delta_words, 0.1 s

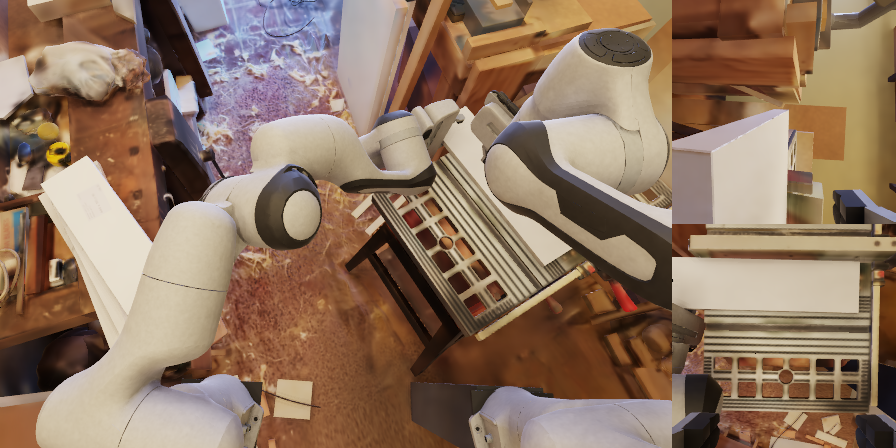R 288 586 318, 1 100 -1, 52 -1 -86, 77. L 297 829 591, 90 17 40, 14 -98 11, 59. Camera 852, 0 93 37, 100 0 0

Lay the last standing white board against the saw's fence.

R right 0 tipaway 0 open 1 L left 12 down 4 near 3 cw 5 tipright 1 open 1
